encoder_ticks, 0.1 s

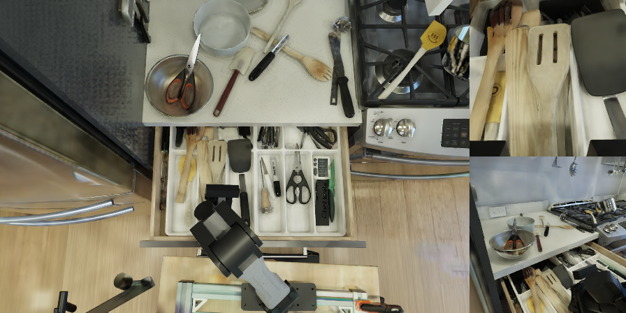R joints 42 127 24 58 25 36, 275 180 -104, 76 11 -64, 0 -99 -17, 17. Camera 149 123 1022, 23 0 -97, 0 -100 1
2523,3491,2319,2710,2333,2454,17

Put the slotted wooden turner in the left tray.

2525,3513,2333,2751,2340,2457,0
